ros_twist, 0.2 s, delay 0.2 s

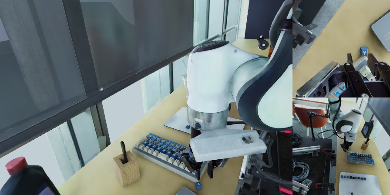R 457 194 47, -1 -1 -100, 76 65 -1, 32. Camera 352 557 450, 56 -72 -41, -81 -57 -9

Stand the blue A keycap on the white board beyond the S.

twist: {linear: {x: 0.001, y: 0.000, z: -0.002}, angular: {x: 0.00, y: 0.00, z: 0.00}}
gripper: {position: 0.032}
